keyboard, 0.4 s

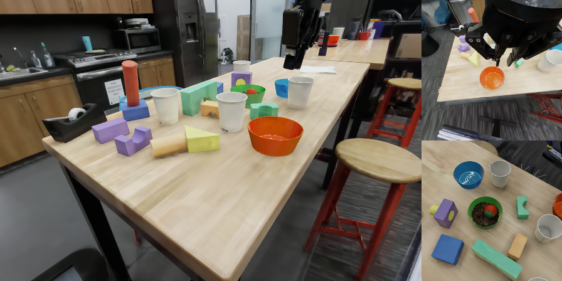R 167 84 463, -14 99 -4, 67 13 73, 28. Camera 262, -2 49 87, 100 4 0

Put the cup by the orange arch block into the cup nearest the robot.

> a34 f17 w33 k2 e6 l1
